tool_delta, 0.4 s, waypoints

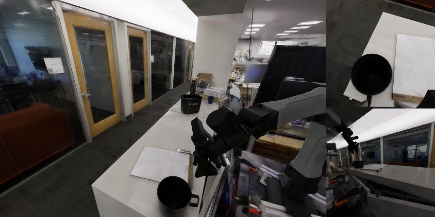R 131 377 337, -67 73 10, 10 -5 99, 46. Camera 558, 1 40 92, 100 -3 0

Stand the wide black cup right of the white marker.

R501417574511497485501
